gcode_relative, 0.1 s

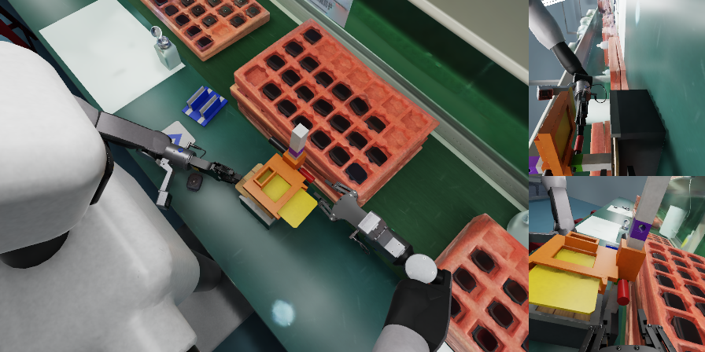R 394 -130 154, -5 99 -16, 96 9 26, 32. L 267 61 69, 45 -89 -1, -1 1 -100, 25. Camera 142 -195 851, 23 26 -94, 75 -66 0

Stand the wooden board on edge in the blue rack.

T1 G91 G1 X0.0 Y0.0 Z0.0 A0.0 B0.0 C0.0 S32.2
T2 G91 G1 X3.7 Y-6.3 Z-0.3 A0.0 B0.0 C0.0 S20.4
